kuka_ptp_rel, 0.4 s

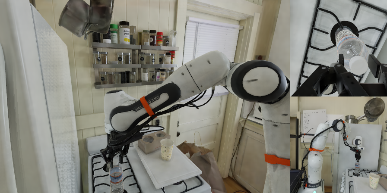R joints 10 14 19 -110 -5 124 31, 542 282 202, 1 1 -100, 3 100 1, 45. Camera 28 553 659, 74 -64 -23, -65 -76 1

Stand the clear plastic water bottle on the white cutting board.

PTP_REL {A1 0.02, A2 0.06, A3 -0.04, A4 0.06, A5 -0.01, A6 -0.01, A7 -0.02}
GRIP(44.6)
